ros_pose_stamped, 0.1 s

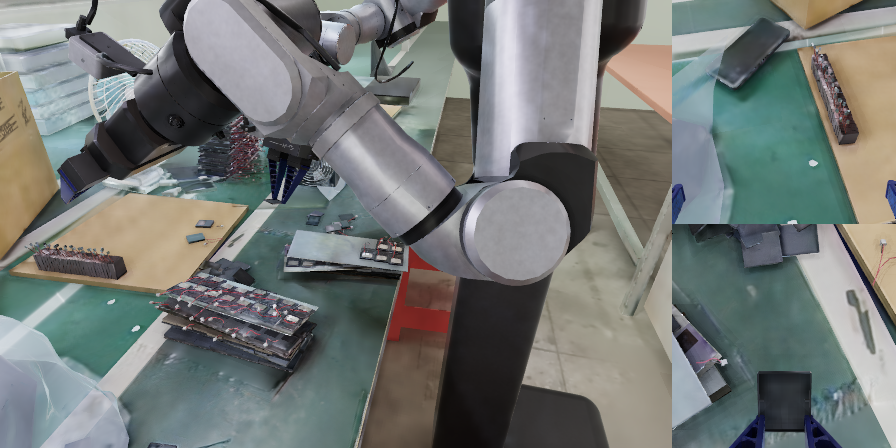R 349 -3 90, 18 41 -90, 90 -43 -1, 22. L 439 300 245, 81 -12 -57, -14 -99 0, 103. Camera 50 712 461, 23 -84 -49, -97 -26 0
right_pose: {position: {x: 0.3493, y: -0.0025, z: 0.0896}, orientation: {x: -0.823, y: -0.521, z: -0.189, w: 0.127}}
right_gripper: {position: 0.0217}
left_pose: {position: {x: 0.4394, y: 0.3004, z: 0.2448}, orientation: {x: 0.884, y: -0.065, z: 0.462, w: 0.032}}
left_gripper: {position: 0.1034}

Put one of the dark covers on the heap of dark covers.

right_pose: {position: {x: 0.3598, y: 0.0227, z: 0.0866}, orientation: {x: -0.820, y: -0.521, z: -0.200, w: 0.129}}
right_gripper: {position: 0.0160}
left_pose: {position: {x: 0.4385, y: 0.3166, z: 0.2460}, orientation: {x: 0.885, y: -0.063, z: 0.461, w: 0.029}}
